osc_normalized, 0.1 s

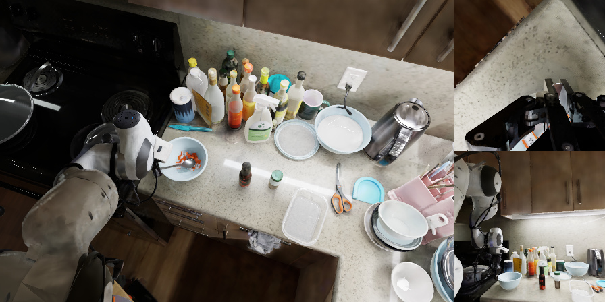R 506 314 39, 0 0 -100, 36 93 0, 11. Camera 355 -148 1011, 34 29 -89, 64 -77 0

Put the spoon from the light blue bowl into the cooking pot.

[-0.024, 0.021, 0.130, 0.003, 0.004, -0.001, 1.00]
